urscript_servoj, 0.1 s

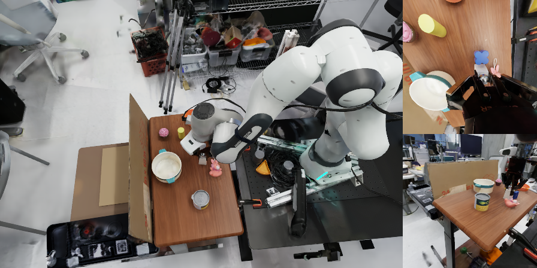R joints 10 18 -14 -138 9 155 -92, 494 -42 43, 0 0 -100, -99 15 0, 30. Camera 525 435 1049, -2 -51 -86, -100 4 0
servoj([0.1677, 0.3135, -0.2359, -2.4069, 0.1533, 2.7064, -1.6144])
rq_move(169)

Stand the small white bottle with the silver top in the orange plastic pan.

servoj([0.1862, 0.1932, -0.2727, -2.4037, 0.0789, 2.5867, -1.5693])
rq_move(255)
